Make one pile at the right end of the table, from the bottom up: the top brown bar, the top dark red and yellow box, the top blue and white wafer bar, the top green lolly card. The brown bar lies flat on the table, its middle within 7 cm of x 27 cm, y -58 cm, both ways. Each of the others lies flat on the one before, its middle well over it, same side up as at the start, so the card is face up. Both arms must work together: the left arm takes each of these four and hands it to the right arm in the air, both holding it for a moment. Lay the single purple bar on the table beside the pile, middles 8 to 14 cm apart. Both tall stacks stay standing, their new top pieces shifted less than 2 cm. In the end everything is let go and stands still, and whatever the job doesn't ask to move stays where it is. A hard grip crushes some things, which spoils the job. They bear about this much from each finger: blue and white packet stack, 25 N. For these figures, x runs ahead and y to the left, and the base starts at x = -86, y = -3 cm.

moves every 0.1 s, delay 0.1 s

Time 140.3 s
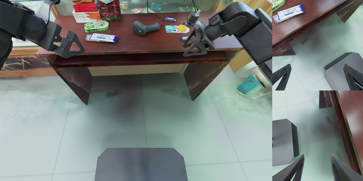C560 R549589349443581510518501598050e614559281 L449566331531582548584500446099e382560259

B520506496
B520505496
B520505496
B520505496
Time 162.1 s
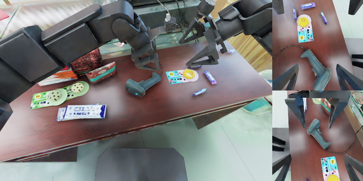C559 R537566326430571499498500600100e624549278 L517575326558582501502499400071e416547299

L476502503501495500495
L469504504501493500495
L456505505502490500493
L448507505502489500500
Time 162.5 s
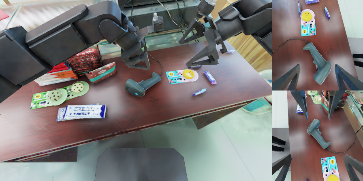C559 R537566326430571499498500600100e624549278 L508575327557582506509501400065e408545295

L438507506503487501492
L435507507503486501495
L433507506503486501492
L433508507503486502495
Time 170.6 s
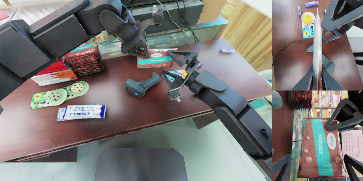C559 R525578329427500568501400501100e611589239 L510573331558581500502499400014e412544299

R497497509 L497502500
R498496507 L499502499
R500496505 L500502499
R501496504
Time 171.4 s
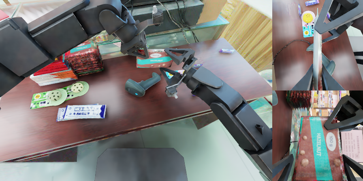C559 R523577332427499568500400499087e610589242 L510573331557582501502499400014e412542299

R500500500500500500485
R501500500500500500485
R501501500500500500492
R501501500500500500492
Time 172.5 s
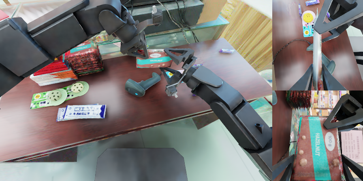C559 R524578333427500568500400500086e610589242 L509573331558582501502499400036e412542299

R499496498
R499496498
R499497499
R499496499
R499497499
R499497499
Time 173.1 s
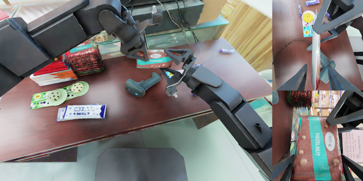C559 R523578333427500568500400500086e610589242 L509573331558582501502499400039e412542299

R506498499 L496495500
R513499500 L493490500
R527501501499501501490 L485479501501500500508
R543503504497503501490 L477469504502499500508
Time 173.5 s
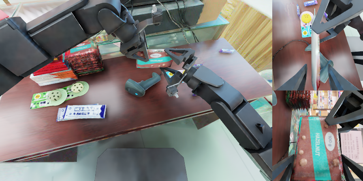C559 R526576332425498566502400499086e612588241 L508571329558581498501497400042e409540298

R557510510489508504490 L462467507503497500510
R562513515482513508490 L452471507503496500506e463471480
R564516518477517511490 L437486509502493501508e456476469
R562516518475517513490 L429497511502492502506
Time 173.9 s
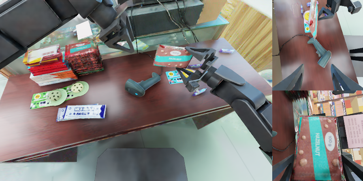C559 R546580335434506575516404522086e618584235 L491560332558581503505500400053e398533291

R561515518475518513490 L428506509500492501508
R563516519475518513490 L428507509499491500505
R563516518475518513490e508492498 L426505512499489500508
R565516519475519513490e509491504 L425505512499489500506
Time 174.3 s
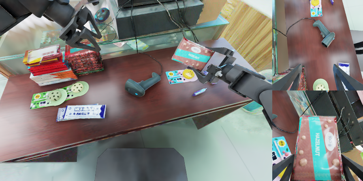C559 R564585340447522582539420546086e620582232 L468561332557582506510501401060e385528278

R565514521475518513490 L425505513499489500508
R564511523476519514490 L425506513499489500505
R562516522476519514490 L424506512499489500507
R560522519475518514490 L423506512499489500505
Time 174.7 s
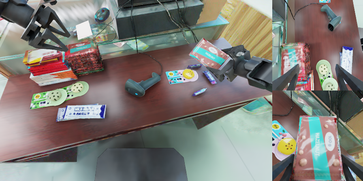C559 R584592346459544580564451559086e622580235 L441563335557582512519501402069e377525267

R555528516475518514490 L423506512499488500508
R551529516477518513490 L422505512499488500506
R541528512481515512490 L426509511499488500507
R532526510484512510490 L431511512499488500505
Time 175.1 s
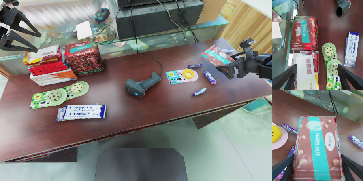C559 R602602351466564570583484554086e623578242 L415565338556581516528500404077e375523261

R521520507488508508490 L457522510499491501506
R514515506492506506490 L481532510499493500500
R507508504496503503490 L505531506
R503503502 L509525504
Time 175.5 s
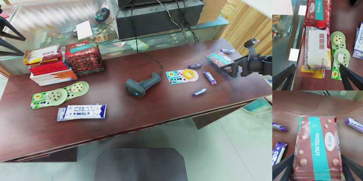C559 R610609353468571563589498546086e623577246 L400572340553582521537500407083e375526261

L501510502
R500499502 L497504501
R500499502 L497503501
R500499502 L498503501
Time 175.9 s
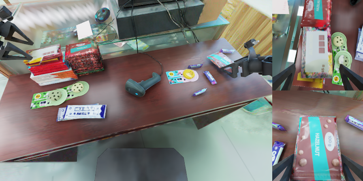C559 R611609353468571563589499546086e623577246 L402576341554581521537499407083e376530262

R500500502 L498503501
L498503500
L499503500
L500503500
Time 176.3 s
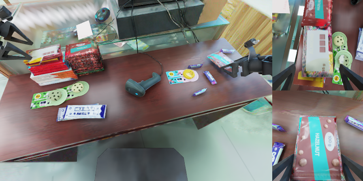C559 R611609353468571563589500545086e623576247 L401576341554581521537500407083e376530262

L500502500
hold
hold
hold
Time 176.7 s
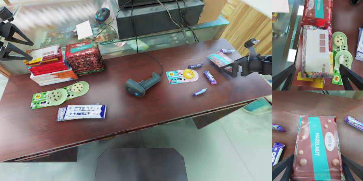C559 R611609353468571563589500545086e623576247 L401577341554582521537499407083e376531263

R500506500 L501505501
R500512500 L503509501
R501517499 L505511501
R500517499 L505510501
R499513499 L503506501
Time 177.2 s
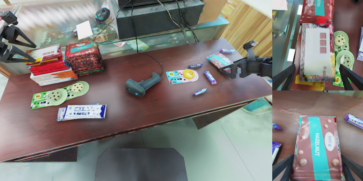C559 R612612354468570564589499545086e623576247 L402580341553582521537499407083e377533263

R497509499 L502504501
R499505500 L500502500
R499503500
R498503500
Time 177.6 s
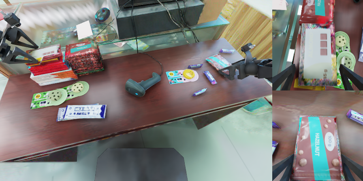C559 R611615354468570563589500545086e622577247 L403581342554582521537499407083e377534263

R498502500
R498502500
hold
hold
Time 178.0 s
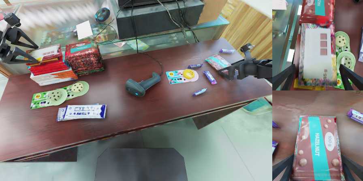C559 R611615354468571563589500545086e622577247 L403581342554582521537499407083e377534263

hold
hold
R500500500500500500515 L500500500500500501494
R500500500500500500515 L500500500500500501494
R500500500500500500513 L501500500500501500488
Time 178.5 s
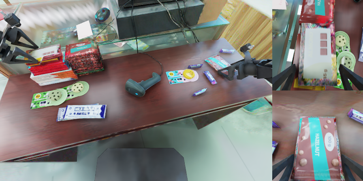C559 R611615354468571563589499545098e622577248 L403581342554582521537499407077e377534263

L500500500500501500488
L500500501500500500488
L500499501500500500488
L500499501500500500494
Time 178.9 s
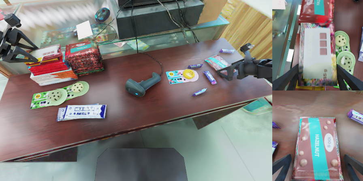C559 R611615354468571563589499545100e622577248 L403582341554582521537499407067e377534263

L500499501500500500494
L501492501501500500494
L500485501501500500504
L508474498
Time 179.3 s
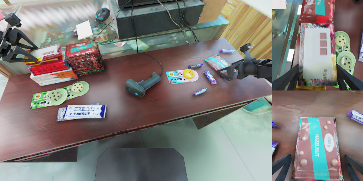C559 R611615354468571563589499545100e622577248 L404581342555581520537499407067e377533263

L514467497501502501500
R501495498 L534477490501506502500
R501489497 L554490489501507501500
R501473497 L573500482500511500500
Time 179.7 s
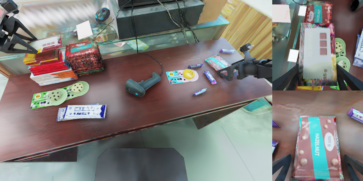C559 R611615353468571562589500546100e622577247 L411572343553582522538500407067e376529263

R502463496 L578504479499511500500
R490456491502494500500 L582504480500511499500
R480452487502489499500 L584503480500512498500
R465453484503484498500 L581504479499512499500
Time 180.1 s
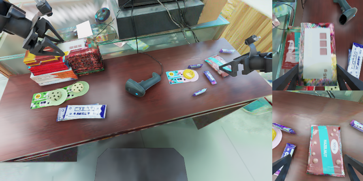C559 R605603351463571559586503551100e623576247 L438572339555582518530500405067e378532265

R453456482503480498500 L579505480500511500500
R447458481502478498495 L578504480500511500500
R446458482502478498495 L578503479500511500500
R448454484504478498495 L577502481500510500500
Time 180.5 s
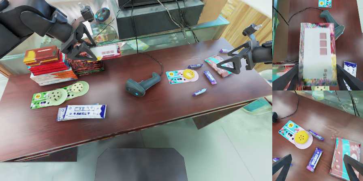C559 R584586342446571546567504574095e626571249 L471574334557582510519499402067e388539278

R448455482503478498500e516469520 L576501481500510499500
R448457481503478498500e517464524 L572499484501510500500
R450459479502478496500 L568498485501509500500
R447459480502478498500 L557497488501507500500
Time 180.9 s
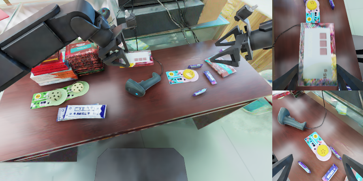C559 R565570335436571529543502590093e629562259 L499575329558582504509498400067e402546290

R445459480502478499500e498471538 L546498489501506500500
R444472483502478500494e494473539 L530498493501504500500
R449485484502477498494 L521499495501503500500
R461506490500482500500 L508500499
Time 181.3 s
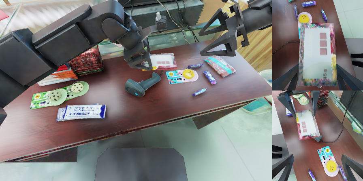C559 R545558328430571510514500599087e626554272 L514574325559581501503499400067e413548297

R467521496500486501500e486497521 L502500500e500489505
R484523502499493500500e497490512 Le497487504
R495518503498496497500 L497499501
R502506504 L496500500
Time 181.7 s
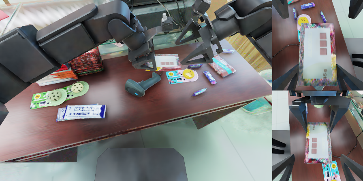C559 R533565325428569498498500600087e621553279 L516574325558581501502500400067e415546299

R502502503e502494502 L496501500
R503500502e503493501 L497500500
R504500503
R505500503
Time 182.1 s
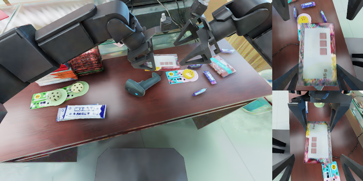C559 R532566325428570497497501600087e621552280 L515575325558582501502500400067e414546299

R505500503
R504500502
R502500501
hold
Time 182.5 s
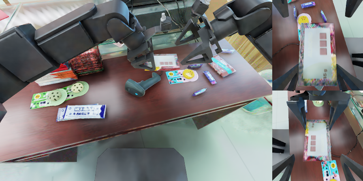C559 R533566326429570498498500600087e622552279 L515575325558582501502500400067e414545299

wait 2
R498504500
R496508500
R492513498
R489517497e498502501
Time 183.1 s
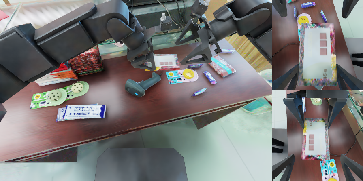C559 R534567327430571500499499600087e622552279 L515574325558582501502500400067e414545299

R488520495e497503501
R490520495
R492512498 Le499494502
R491511496 Le499493502
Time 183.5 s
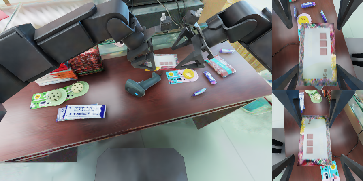C559 R531573327430571501499499600087e621552280 L515574325558581501502499400067e414545299

R492509496
R494506496
R495505497
R495504496
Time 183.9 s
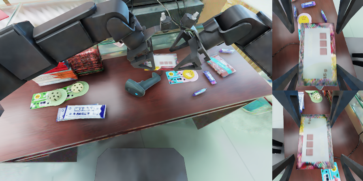C559 R530574327430571500499499600087e621554280 L514574326558582501502500400067e414544299

R495504496499500501494
R495504496499499501494
R495503495499499501488
R496500497499499501488
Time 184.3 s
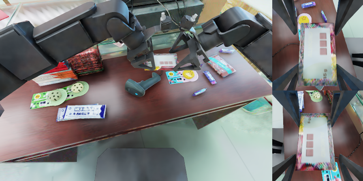C559 R530575327430571500499500600077e620554280 L515574326558582501502500400067e414544299

R498500498500500501488
R498499499500500501488
R499500499500500501488
R499499500500500500494
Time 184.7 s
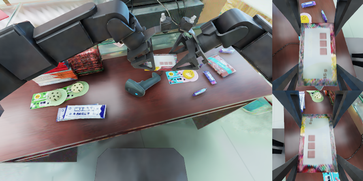C559 R530576326430571499499500600067e620555280 L515575326558582501503499400067e414544299

R499499500500500500494
R499499500500500500494
R499499500500500500504
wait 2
L501500500500500500518
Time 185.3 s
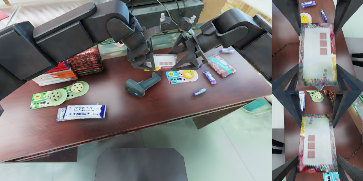C559 R529576326430571499499500600068e620555280 L514575326557582501503499400067e414544299

L500500500500500500518
L500500500500500500514
hold
hold
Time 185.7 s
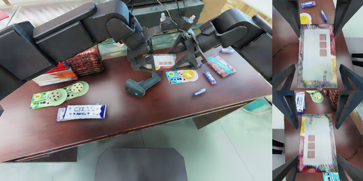C559 R529576326430571499499500600068e620555280 L515575326558582501502500400084e414543299

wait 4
R507500500 L496495500
R514500500 L492489500
R528502504500502500500 L482480499
R542503508500506500500 L472475500
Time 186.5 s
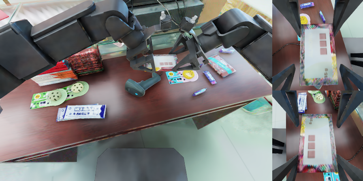C559 R532575325429570497496499600068e622554277 L513571324558582499501498400084e410542298

R557510517499515499500 L457488492
R564515521499521499500 L447503484
R571519525499526499500 L438518475
R574519527499529499500 L436525471
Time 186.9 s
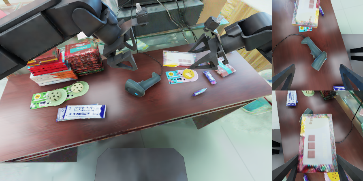C559 R550578331429570511515499599068e630552268 L497569321558581501502501400084e398538289

R575520527498529499500 L436526471499499501496
R575520526498529499500 L435525473
R575524526499530499500 L434525473500498502495
R574528524499530499500 L434525473
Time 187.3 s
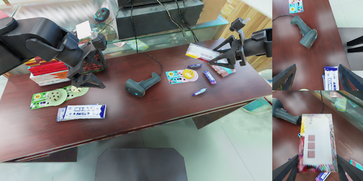C559 R576584342438569537551500586068e637550256 L472577309559581500501500400080e381535268

R568535520498529499500 L434526473
R562537519498527499500 L435527474
R550537513498522500500 L445538481498497502500
R541535511499519500500 L455548487498496502500
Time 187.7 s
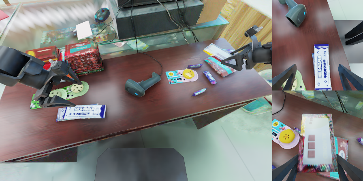C559 R603597351459570558581499558068e638552249 L446589297558581502501501400079e371529248

R527528507499514500500 L476550492498497501495
R515523503498509501500 L488546495498498501495
R509512501499504500500 L495532500e504521501
R508505501 L499525501e504520502
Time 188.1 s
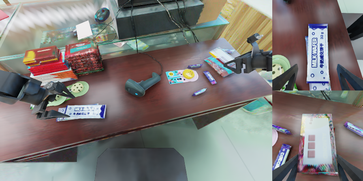C559 R609604353466571562588500547068e637555249 L440603295558581502502500400074e370530244

R505503500 L499514501
R505503500 L497507501
R504503500 L498504500
R504503500 L498504500
